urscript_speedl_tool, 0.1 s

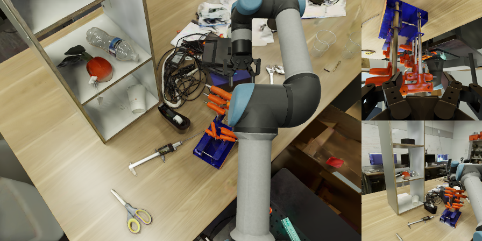R 214 837 583, -1 43 -90, 100 -5 -4, 65. Camera 1048, -1 89 46, 100 2 0

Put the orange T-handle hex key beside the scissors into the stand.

speedl(in_tool([0.000, 0.000, 0.000, 0.00, 0.00, 0.00]), a=5)
rq_move(0)
